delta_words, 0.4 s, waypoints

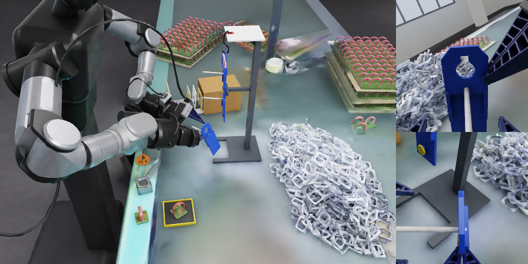R 9 747 896, 64 46 61, 74 -16 -66, 4. L -10 757 954, 77 -3 -64, -59 35 -72, 60. Camera 962, -1 63 78, 100 1 0

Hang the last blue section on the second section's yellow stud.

R left 7 up 8 away 6 tipaway 3 ccw 1 close 4 L right 0 tipaway 0 open 1
